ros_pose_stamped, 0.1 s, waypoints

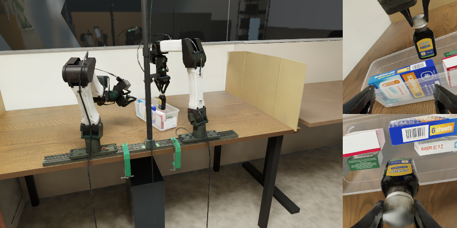R 288 -137 190, 6 -3 -100, 98 18 5, 29. L 268 37 181, 41 -90 -18, -86 -31 -39, 56. Camera -1024 196 577, 89 -26 -36, -29 -96 0
right_pose: {position: {x: 0.2877, y: -0.1367, z: 0.1896}, orientation: {x: 0.640, y: 0.768, z: 0.006, w: 0.033}}
right_gripper: {position: 0.0288}
left_pose: {position: {x: 0.2681, y: 0.0370, z: 0.1812}, orientation: {x: 0.547, y: -0.539, z: 0.598, w: 0.230}}
left_gripper: {position: 0.0558}

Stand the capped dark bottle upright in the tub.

right_pose: {position: {x: 0.2982, y: -0.1309, z: 0.1474}, orientation: {x: 0.640, y: 0.768, z: -0.004, w: 0.029}}
right_gripper: {position: 0.0192}
left_pose: {position: {x: 0.2682, y: 0.0378, z: 0.1814}, orientation: {x: 0.550, y: -0.537, z: 0.597, w: 0.229}}
left_gripper: {position: 0.0565}
